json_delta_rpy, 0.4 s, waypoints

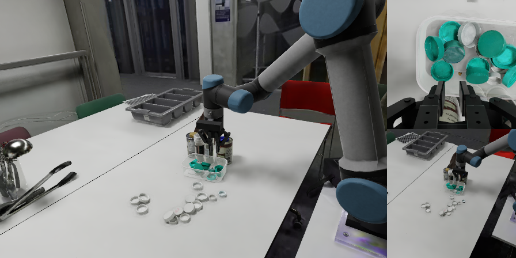R 562 -13 118, 6 -8 -99, 96 28 3, 17. Camera 69 754 617, 56 -72 -41, -80 -59 -6

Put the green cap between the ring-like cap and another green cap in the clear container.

{"arm": {"position": {"x": 0.4, "y": 50.6, "z": 76.6}, "rotation": {"roll": -0.2, "pitch": -0.7, "yaw": 0.0}, "grip": 0.72}}
